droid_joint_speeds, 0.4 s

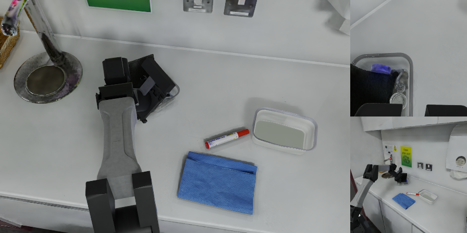R joints 23 142 125 -43 35 56, 557 160 56, 60 -37 -71, -63 -76 -13, 2. Camera 152 6 750, 49 11 -86, 21 -98 0

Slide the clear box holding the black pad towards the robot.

[-0.02, -0.27, -0.51, 0.36, -0.11, -0.22, 1.00]
